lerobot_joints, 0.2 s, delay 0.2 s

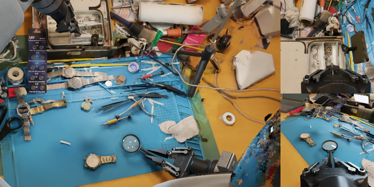R joints -60 24 -30 120 31 -1 4, 286 -46 14, 46 72 -53, 84 -54 1, 15. L joints -4 -50 35 -73 -5 25 66, 613 140 101, 20 -40 -89, -98 -6 -19, 5. Camera -7 201 947, 44 -22 -87, -10 -97 20
{"right_j1.pos": -59.7, "right_j2.pos": 24.5, "right_j3.pos": -30.3, "right_j4.pos": 119.5, "right_j5.pos": 31.4, "right_j6.pos": -1.5, "right_j7.pos": 3.8, "right_grip.pos": 15, "left_j1.pos": -4.3, "left_j2.pos": -50.1, "left_j3.pos": 35.2, "left_j4.pos": -73.1, "left_j5.pos": -5.3, "left_j6.pos": 25.2, "left_j7.pos": 66.4, "left_grip.pos": 5}

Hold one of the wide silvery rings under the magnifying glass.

{"right_j1.pos": -59.8, "right_j2.pos": 24.6, "right_j3.pos": -30.3, "right_j4.pos": 119.3, "right_j5.pos": 31.4, "right_j6.pos": -1.4, "right_j7.pos": 3.7, "right_grip.pos": 0, "left_j1.pos": -4.3, "left_j2.pos": -50.3, "left_j3.pos": 35.0, "left_j4.pos": -73.0, "left_j5.pos": -5.2, "left_j6.pos": 25.0, "left_j7.pos": 66.3, "left_grip.pos": 0}
